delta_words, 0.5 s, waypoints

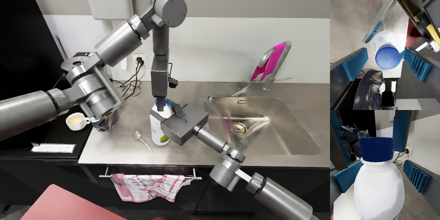R -12 414 435, -70 9 71, 71 0 70, 74. L -10 378 431, 0 100 0, -5 0 -100, 66. Base. Head 21 45. Camera 615, 1 70 71, 100 -1 0

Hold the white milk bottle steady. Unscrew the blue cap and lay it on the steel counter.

R left 5 down 3 near 4 tipaway 0 L left 1 down 1 near 2 tipaway 0 B500500500 E500499
